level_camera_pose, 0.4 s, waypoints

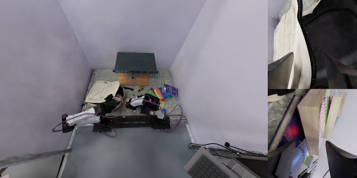R 148 913 392, 54 42 72, 30 -90 30, 56. L -208 789 371, 5 37 93, 69 66 -30, 56. Camera 975, 2 86 51, 100 -3 0
R537728348554542572530410530056 L448697343505537593569566470056

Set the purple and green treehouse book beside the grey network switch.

R540730348558537572522407529056 L448697343504537593569566470055
